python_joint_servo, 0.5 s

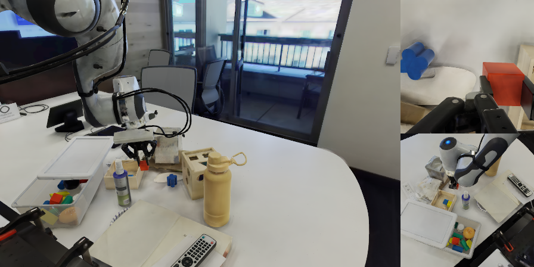R joints -19 49 24 -109 -48 151 5, 603 70 123, 6 -6 -100, -57 82 -8, 30. Camera 7 -536 648, 78 45 -44, 50 -87 -1
arm.servo_j([-0.335, 0.856, 0.425, -1.911, -0.846, 2.637, 0.082])
arm.gripper.move(0.030)

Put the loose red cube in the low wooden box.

arm.servo_j([-0.077, 0.992, 0.406, -1.648, -0.824, 2.487, 0.290])
arm.gripper.move(0.000)
